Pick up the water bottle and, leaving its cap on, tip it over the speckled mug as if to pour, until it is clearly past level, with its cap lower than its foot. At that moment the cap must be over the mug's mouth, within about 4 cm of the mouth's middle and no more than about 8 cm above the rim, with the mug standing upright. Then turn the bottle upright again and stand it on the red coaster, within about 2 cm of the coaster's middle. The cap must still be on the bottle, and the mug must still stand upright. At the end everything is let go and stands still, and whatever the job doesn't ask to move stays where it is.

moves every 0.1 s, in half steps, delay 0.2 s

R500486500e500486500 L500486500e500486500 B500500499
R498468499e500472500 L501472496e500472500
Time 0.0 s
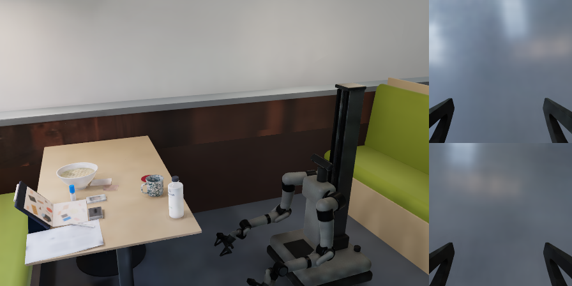C520 R504880775429569487463478590089e616820805 L546872645432564463468519593089e654820693

R498456499e500460500 L501460496e500460500
R497452497e498456499 L501456496e500456500
R499452497e498454499 L501456496e499456502
R499452497e500454500 L501456498e499456502
R499452497e500454500 L500456500e500456500
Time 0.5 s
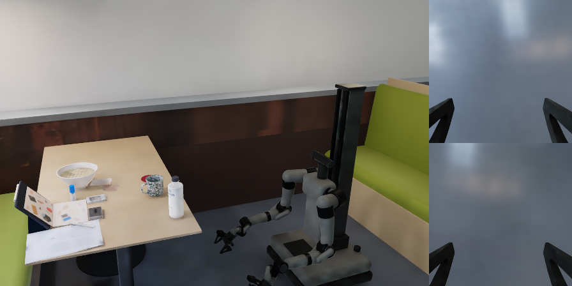C520 R504873775429569487463478590089e616815805 L546865645432564463468519593089e654815693

R498452499e498454499 L500456500e500456500
R498452499e500454500 L501456498e500456500
R498452499e498454499 L501454498e500454500
R499452497e498454499 L500456500e500454500
R499452497e498454499 L500456500e500456500
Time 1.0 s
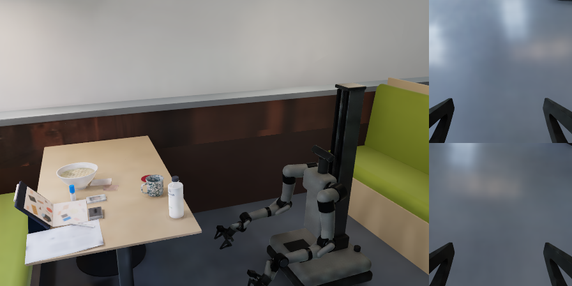C520 R504864775429569487463478590089e616806805 L546855645432564463468519593089e654805693

R499452497e498454499 L501456498e500456500
R498452499e498454499 L501456498e500456500
R498450499e498454499 L500456500e500456500
R498452499e500454500 L500456500e500456500
R498452499e498454499 L501454498e500456500
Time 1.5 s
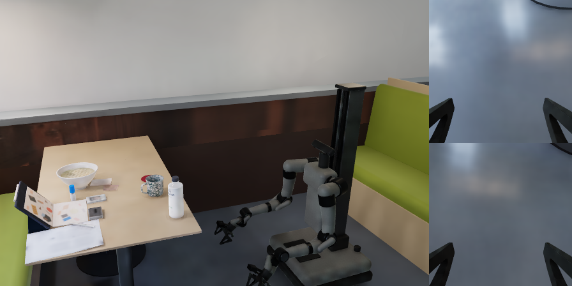C520 R504856775429569487463478590089e616798805 L546848645432564463468519593089e654797693

R498452499e500454500 L501454498e500456500
R498452499e500454500 L501456498e500454500
R498452499e500454500 L500456500e500454500
R499454497e500454500 L501454498e500456500
R501454498e500454500 L501454498e500456500
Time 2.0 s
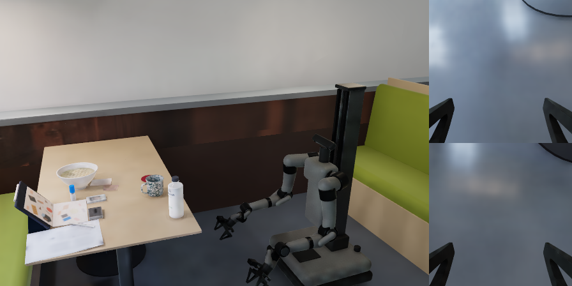C520 R504846775429569487463478590089e616788805 L546838645432564463468519593089e654788693

R500452500e500454500 L501456498e500456500
R498452499e500454500 L501456498e500454500
R498452499e500454500 L501456498e500456500
R498454499e500454500 L500454500e500456500
R500454500e500454500 L500454500e500456500
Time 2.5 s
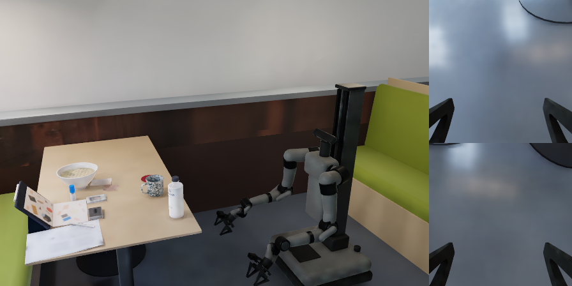C520 R504837775429569487463478590089e616779805 L546829645432564463468519593089e654779693

R501454498e500454500 L501456498e500454500
R500454500e500454500 L501456498e500454500
R500454500e500454500 L501454498e500456500
R498452499e500454500 L501454498e500456500
R498452499e500454500 L501456498e500456500
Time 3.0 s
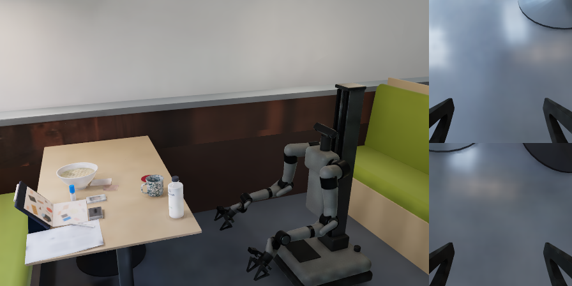C520 R504829775429569487463478590089e616772805 L546821645432564463468519593089e654771693

R498454499e500454500 L501456498e500456500
R500454500e500454500 L501456498e500454500
R500452500e500454500 L501454498e500454500
R500454500e500454500 L501454498e500454500
R498454499e500454500 L501454498e500456500
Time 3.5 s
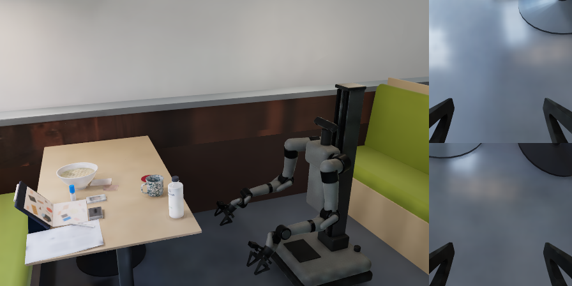C520 R504820775429569487463478590089e616762805 L546812645432564463468519593089e654761693

R498452499e500456500 L501456498e500456500
R501454498e500456500 L501456498e500456500
R501454498e500454500 L501456498e499456502
R498452499e500454500 L501454498e499454502
R498452499e500454500 L500456500e500454500
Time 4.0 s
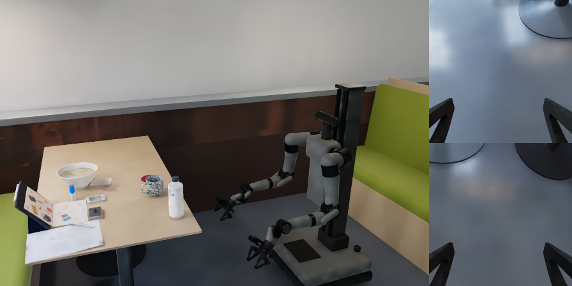C520 R504812775429569487463478590089e616754805 L546804645432564463468519593089e654754693

R498452499e500454500 L500456500e500454500
R500454500e500454500 L500456500e500456500
R501454498e500454500 L500454500e500456500
R501454498e500454500 L501454498e500456500
R498454499e500454500 L501456498e500456500
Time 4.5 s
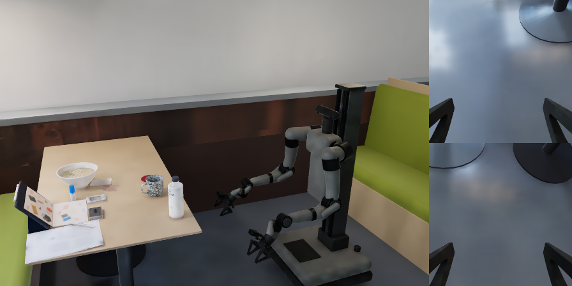C520 R504802775429569487463478590089e616744805 L546794645432564463468519593089e654744693

R497454501e500454500 L501456498e500456500
R498452499e500454500 L501456498e500456500
R500454500e500454500 L501456498e500454500
R500452500e500454500 L501456498e500454500
R500452500e500454500 L501454498e500454500
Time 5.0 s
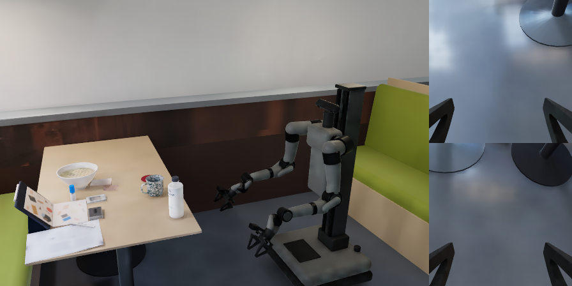C520 R504795775429569487463478590089e616737805 L546786645432564463468519593089e654736693

R499454497e500454500 L501456498e500456500
R499454497e500454500 L500456500e500456500
R498454499e500454500 L500454500e500456500
R500452500e500454500 L501454498e500454500
R500454500e500454500 L501456498e500454500
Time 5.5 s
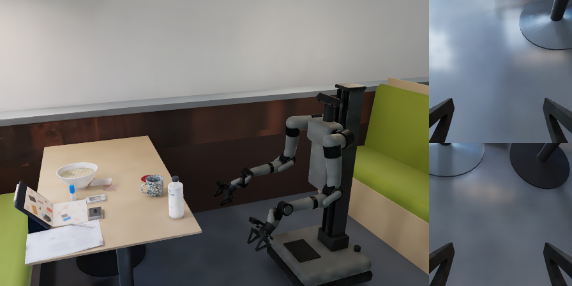C520 R504785775429569487463478590089e616727805 L546777645432564463468519593089e654727693

R500466500e500466500 L501468498e500468500
R498480499e500482500 L501480498e500482500
R500490500e500492500 L501492498e500492500
R500494500e500494500 Le499496502
R498494499e500496500 Le499496502
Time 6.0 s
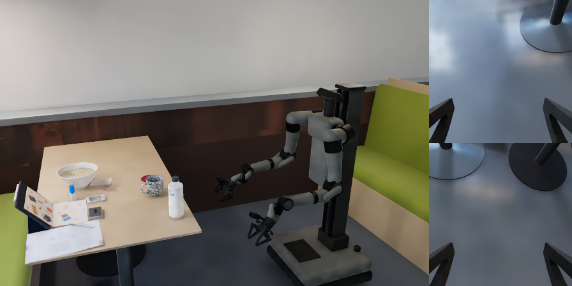C520 R504780775429569487463478590089e616722805 L545772645432564463468519593089e654722693

R497496501e498496499 Le501496503
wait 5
L513480488499496504500
L526462475497492508500
L544440456496484511500
L558434447496482511500
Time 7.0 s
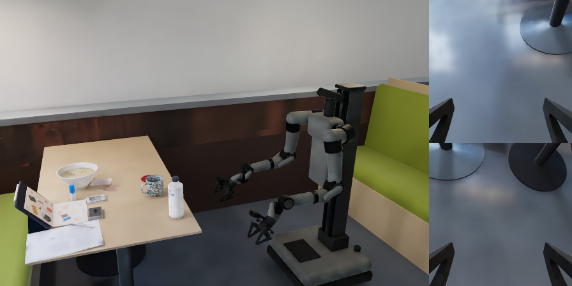C520 R504780775429569487463478590089e616722805 L548766642431560460463518591089e657723694

L561426444493480512500
L563424444493480512500e530514528
L562424446495480513500e522514534
L560424447497480514500
L556422450496482516500
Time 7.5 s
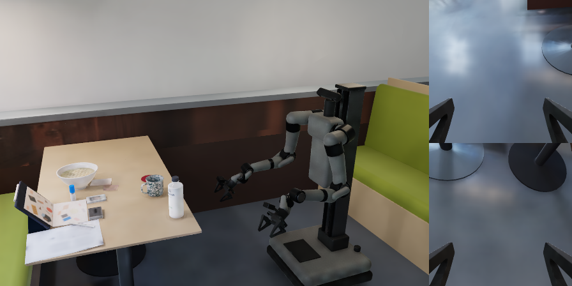C520 R504780775429569487463478590089e616722805 L561748628432550446448518583089e664726696

L558418447496482516500
L557420449496482516500
L555420450496480516500e487502519
L555420450496480516500e479500518
L555420450496482516500
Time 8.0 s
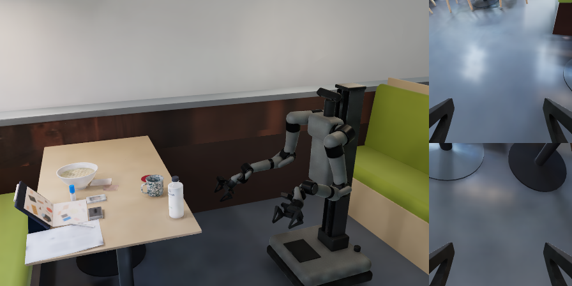C520 R504780775429569487463478590089e616722805 L578725613438538432430513571089e665727700

L555412443494482517500
L552412445496482518500
L551412448496482518500
L552410446496482518500
L551414448496482518500
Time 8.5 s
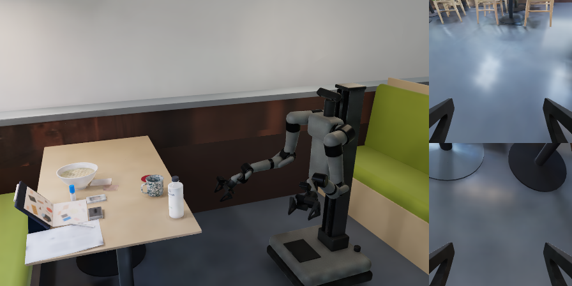C520 R504780775429569487463478590089e616722805 L593705598447527420418507556089e660725699

L548416450496482518500
L523450472498492510500
L503482491
L494508500
L496508499
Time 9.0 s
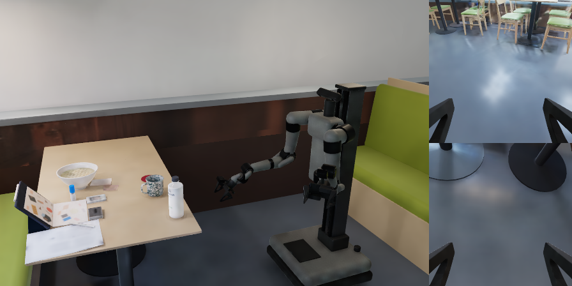C520 R504780775429569487463478590089e616722805 L601691591453519414412501548089e654723696

L496508499
L497504501
hold
hold
hold
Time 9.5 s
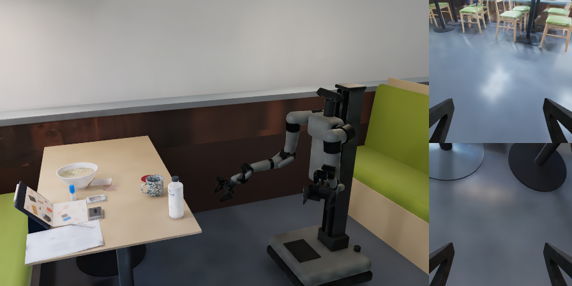C520 R504780775429569487463478590089e615722806 L601692591453520414412500548089e653723696

B504498495
B509497489
B514495485
B517494482
B518493482
B518493482
B518493482
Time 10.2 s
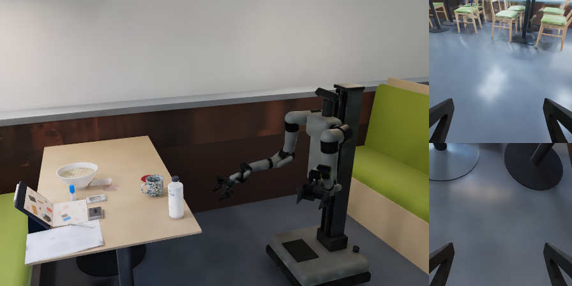C520 R501780780428569490466478592089e613722807 L590692593449520416414500552089e648723696

B519492482
B519492482
B519492482
L501496498 B519493482
B519493483
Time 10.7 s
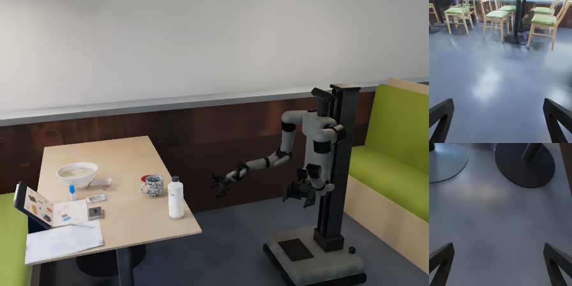C520 R495780788428569493471478593089e609722810 L576692597445520419417500556089e639723697

B518493482
B518493482
B518493482
B519493482
B519493482
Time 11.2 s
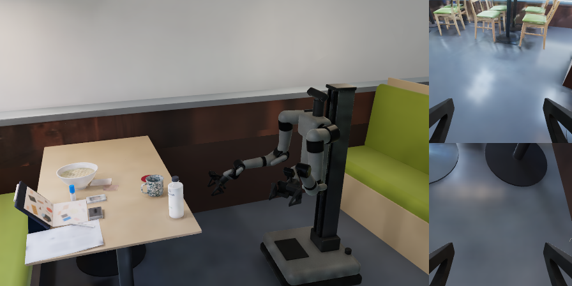C520 R491780797427569497475478594089e606722812 L562692601442521421420500560089e629723698

B519493482
B519493482
B519493482
B519493483
B519492482
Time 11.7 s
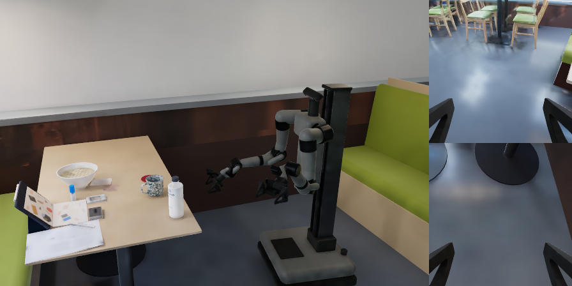C520 R487780805427569500480478595089e602722815 L549692606438521424423500564089e620723700

B518492482
B518492482
B518493482
B519493482
B519493482
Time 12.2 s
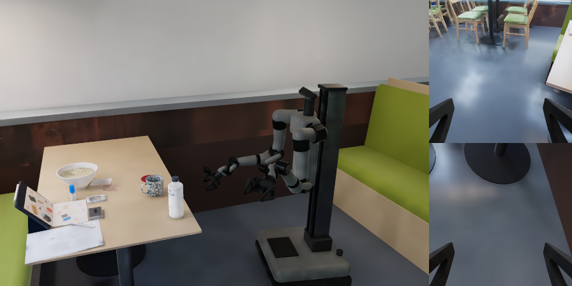C520 R483780814427569503484478596089e598722818 L535692612434521427426500567089e611723703

B519493482
B519493482
B519493482
B519493482
B519493483
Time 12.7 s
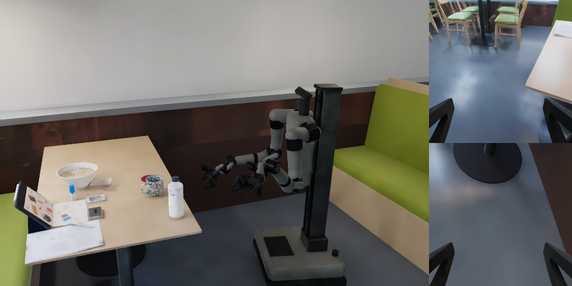C520 R479780822428569507489478597089e595722821 L522692619431521431429500571089e602723705

B519493483
B519493482
B519493482
B519493482
B519493482
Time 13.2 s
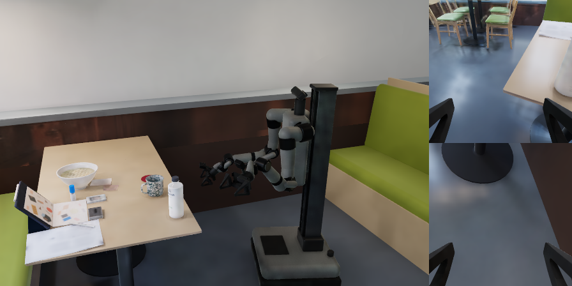C520 R477780830428569510493478597089e592722824 L510692625428521434432500574089e595723708

B519493482
B519493482
B518493482
B518493482
B518493483
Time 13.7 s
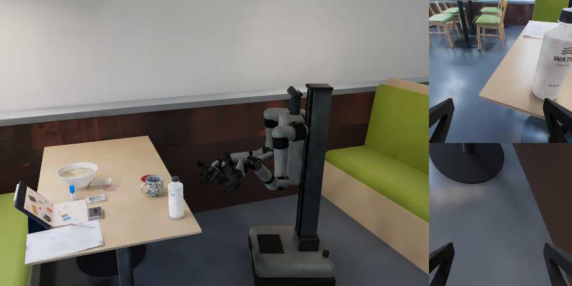C520 R474780839429569514498478598089e589722828 L498692633425521437436500577089e586723712

B519493482
B519494482
B519494482
B519494482
B519493482
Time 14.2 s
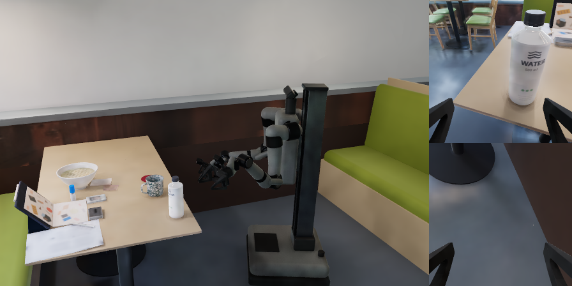C520 R472780849429569517503478598089e586722832 L485692642422521441440500580089e577723716

B519493482
B514495488
B510496493
B505498497
hold
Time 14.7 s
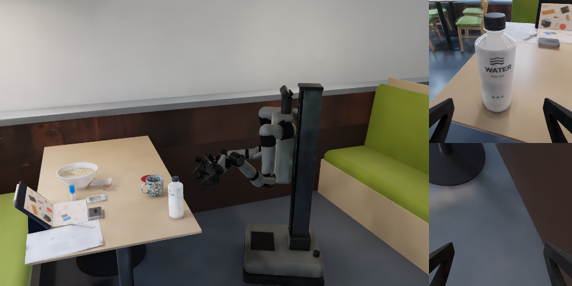C520 R470780857430569520507478597089e584722834 L475692649420521444443500582089e571723719

hold
hold
L484502482
L470508463498498500500
L454506451
L450500447
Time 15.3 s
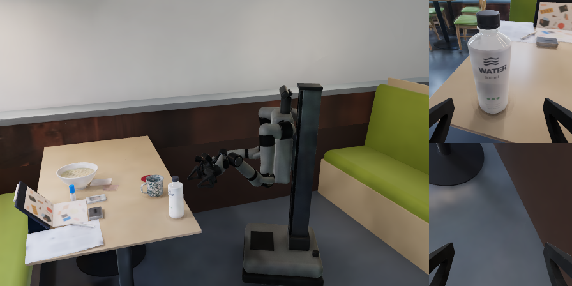C520 R470780857430569520507478597089e584722835 L472695646419521445443500582089e568721718

L464494462
L466490468
L464490468
L462492468
L472488481
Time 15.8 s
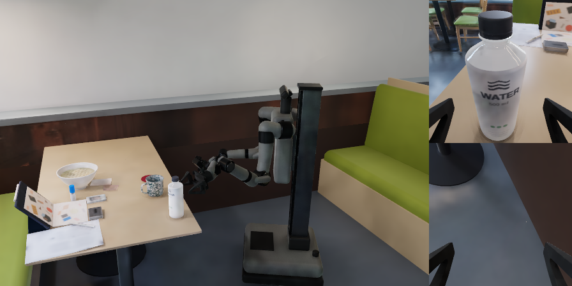C520 R470780857430569520507478597089e584722835 L462697636420521444443499582089e562716713

L476488485
L480490486
L483492488
L485490490
L487492489
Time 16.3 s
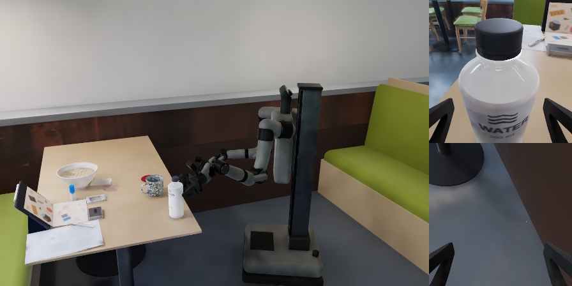C520 R470780857430569520507478597089e584722835 L457697632420521444443499582089e557712710

L485492492
L485490492
L487490491
L495490492
L498490498
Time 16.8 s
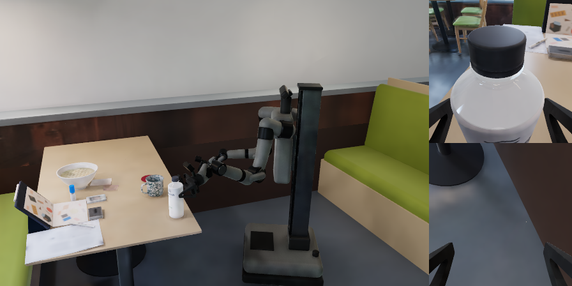C520 R470780857430569520507478597089e584722835 L453697630420521444443499582089e555710708

L498492500
L500492500
L500492500
L500492500
L498492500
L498494500
L500492498
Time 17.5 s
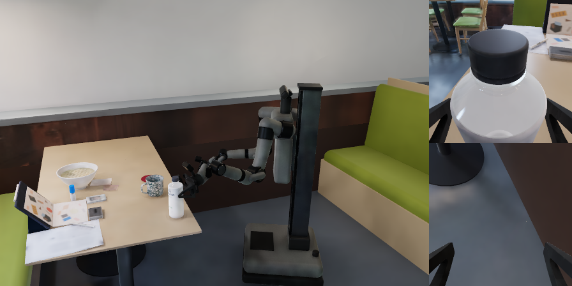C520 R470780857430569520507478597089e584722835 L453696629420521444443500582089e555709708

L502494498
hold
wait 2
L500500500500500502460
L500500500500500500460
L500500500502500500460
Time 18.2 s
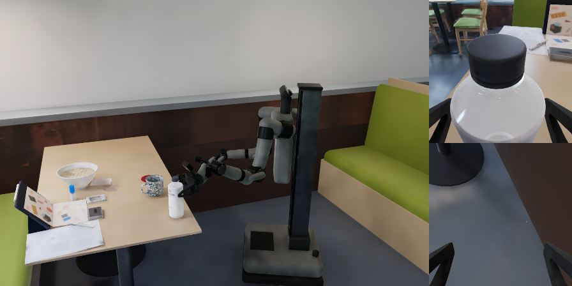C520 R470780857430569520507478597089e584722835 L453695629420520444443500582071e555709708

L500500500502500500460
L500500502502500500460
L500500502500500500460
L498474502
L498448502
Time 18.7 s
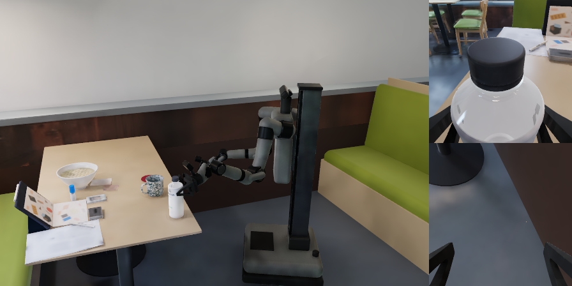C520 R470780857430569520507478597089e584722835 L453695629420520444443500582065e554708707

L488422517489504495490
L477398529477510492490
L463400548469514489490
L462416554466514488490
L476450535479508492490
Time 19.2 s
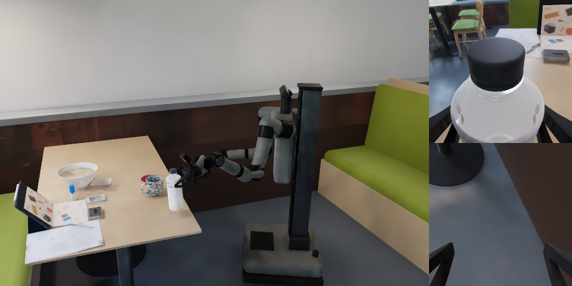C520 R470780857430569520507478597089e584722835 L449683635418522446448513584065e553705704

L495470509492502499490
L505480491
L503480494
L502480496
L502480496
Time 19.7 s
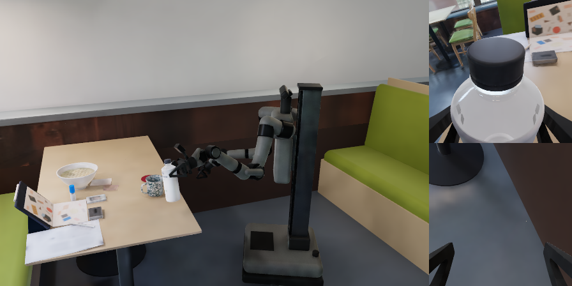C520 R470780857430569520507478597089e584722835 L445680641417522449453522586065e552703701

L502482498
L502486498
L500490500
L500494500
L500496500
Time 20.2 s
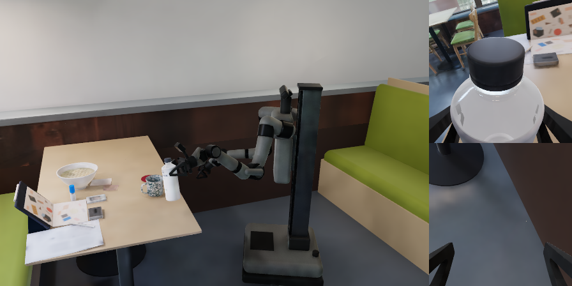C520 R470780857430569520507478597089e584722835 L445678641417520448452522585065e552703701

L500496500
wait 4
L491500513485504494490
L481502526472510485490
L474510537466512480490
L476514535466512480490
L479510530464510482490
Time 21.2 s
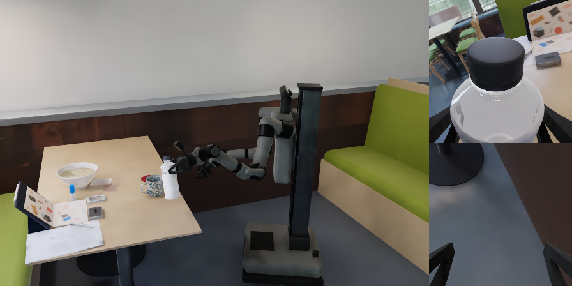C520 R470780857430569520507478597089e584722835 L442678645416518449459542581065e554701697

L479508530464510482490
L479510530464510482490
L481510528464510484490
L483512524464508484490
L482516522464506482490
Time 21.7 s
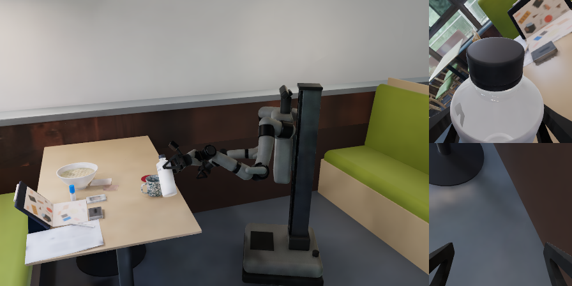C520 R470780857430569520507478597089e584722835 L437678653413513452473570566065e557698690

L482516520462506482490
L484510518462506486490
L486508516462504486490
L487504513462502488490
L487500511460504488490
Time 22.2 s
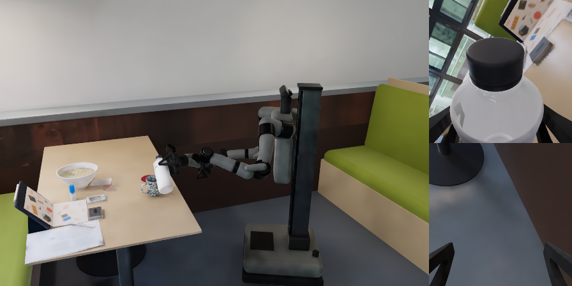C520 R470780857430569520507478597089e584722835 L432681661412508454488590541065e558692685

L487504511460504488490
L489504507460502488490
L489504509461500490490
L489500509461500490490
L491500505461500490490
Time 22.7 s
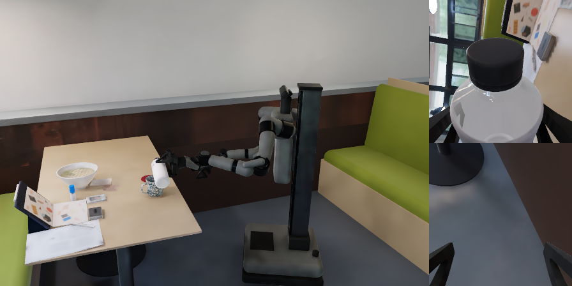C520 R470780857430569520507478597089e584722835 L429682666410503457498599511065e556686682

L492500503461500490490
L492502501463500492490
L496502496477500494490
L498502496475498493490
L496502498465498492490
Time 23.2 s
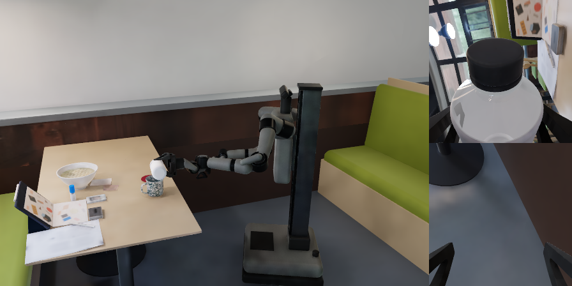C520 R470780857430569520507478597089e584722835 L427683670409496460504598481065e554681682

L494504499461498490490
L496508496461496490490
L499502494477496494490
L501496490494496499490
L501496488
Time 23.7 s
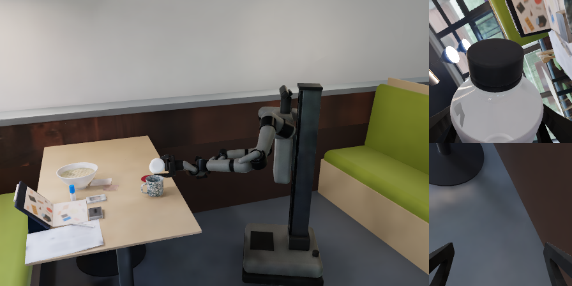C520 R470780857430569520507478597089e584722835 L425684672408491462510588454065e553678682

L503500488
L503502490
L503502490
L503502490
L501500494
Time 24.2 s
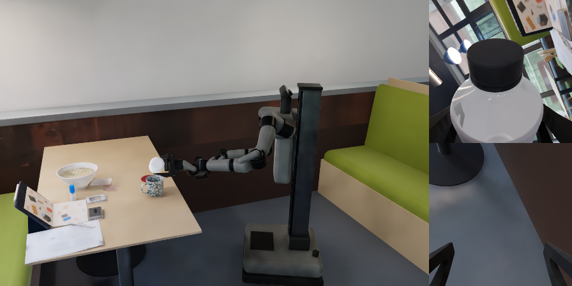C520 R470780857430569520507478597089e584722835 L425683671408490462510588454065e553678682

hold
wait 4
L498492498514502502490
L496484496529504507490
L492474505537508510490
L490474519537510510490
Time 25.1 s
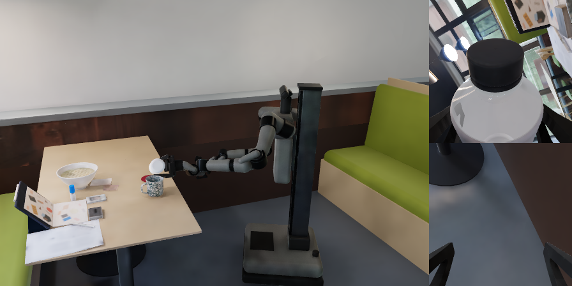C520 R470780857430569520507478597089e584722835 L425682668409493459509593465065e553678682

L489476525539510508490
L487478528539508508490
L486476534539508508490
L486478536539510508490
L486478540539510508490
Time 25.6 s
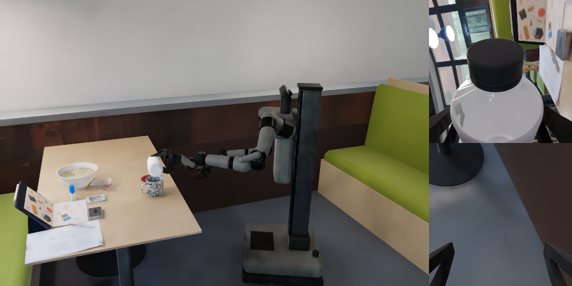C520 R470780857430569520507478597089e584722835 L423677670408499462502600494065e552680683

L486478538539508508490
L487478544539508508490
L485476546539508508490
L485474548539508508490
L485474548541508508490
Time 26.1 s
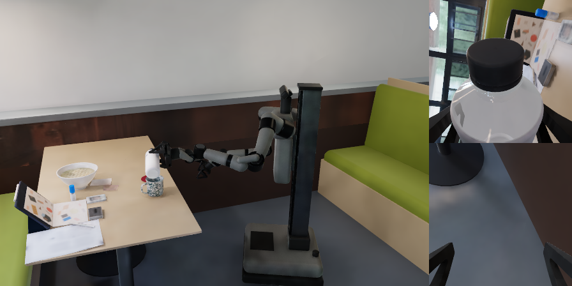C520 R470780857430569520507478597089e584722835 L420674678406506467497596527065e549684688

L485476550541508506490
L484476552539508506490
L484476556539510508490
L484478556539510508490
L484484556541508506490
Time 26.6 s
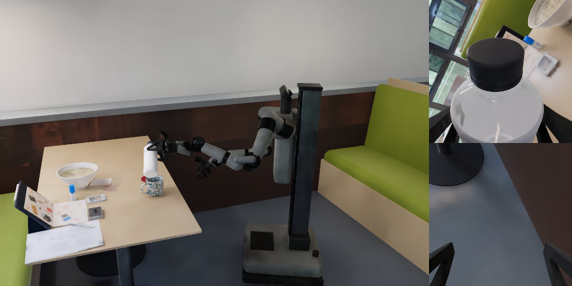C520 R470780857430569520507478597089e584722835 L416671687404513475496582557065e545687695

L483486560541508504490
L483492562541508504490
L485496560541506504490
L485502560541506504490
L483500562541506504490
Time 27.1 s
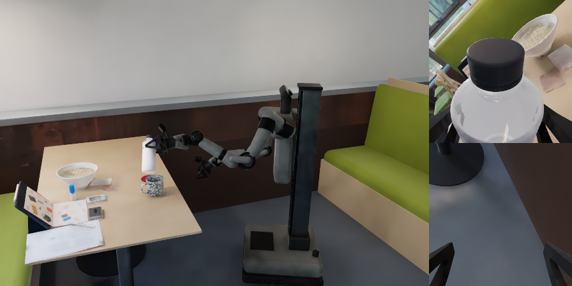C520 R470780857430569520507478597089e584722835 L413670700403518485498558582065e540690705

L483506562541506504490
L483508566541506504490
L482520570541506504490
L482524572541506504490
L489510549525506503490
